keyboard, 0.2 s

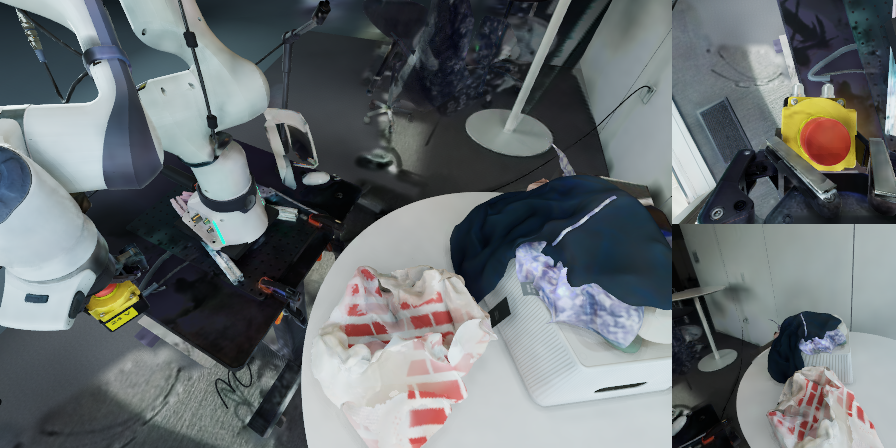R -376 504 282, -26 94 23, 69 2 72, 71. Camera 696, 0 75 66, 100 0 0

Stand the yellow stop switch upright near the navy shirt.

> a1 w1 x40
